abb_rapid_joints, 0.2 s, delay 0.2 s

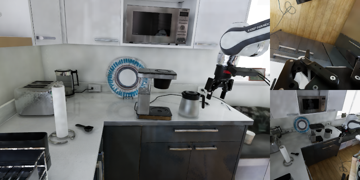R joints -9 -25 -12 -133 0 113 -6, 417 -150 281, 8 5 -99, 25 96 7, 87. Camera 53 623 537, 76 -58 -29, -60 -80 4
MoveAbsJ [-9.3,-24.9,-11.6,-132.9,0.1,113.1,-5.9], vmax, fine, tool0;
g_MoveTo 87.4;

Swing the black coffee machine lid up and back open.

MoveAbsJ [-9.5,-18.1,-17.1,-125.9,11.4,118.5,-5.4], vmax, fine, tool0;
